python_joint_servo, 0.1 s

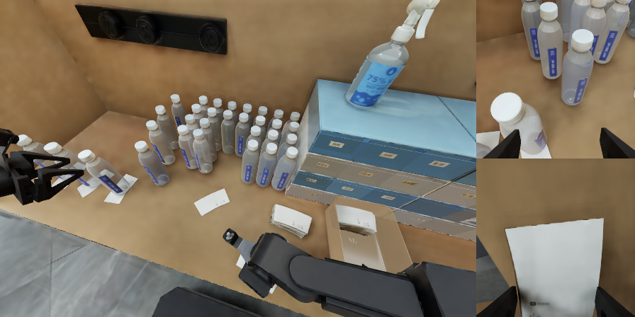R joints -96 34 110 -124 -89 -18 73, 431 -102 56, 1 0 -100, 95 -32 1, 59. L joints 42 -105 -42 123 100 6 -26, 480 391 233, 81 -25 -53, -29 -96 0, 61. Torso joints 120. Base. Camera 363 -51 571, 61 15 -78, 27 -96 3
right.servo_j([-1.671, 0.600, 1.914, -2.167, -1.560, -0.309, 1.268])
right.gripper.move(0.059)
left.servo_j([0.728, -1.833, -0.738, 2.154, 1.751, 0.103, -0.458])
left.gripper.move(0.061)
torso.move(0.120)
base.move(0.000, 0.000, 0.000)

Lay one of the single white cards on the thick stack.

right.servo_j([-1.671, 0.608, 1.914, -2.160, -1.562, -0.231, 1.273])
right.gripper.move(0.054)
left.gripper.move(0.062)
base.move(0.000, 0.000, 0.001)
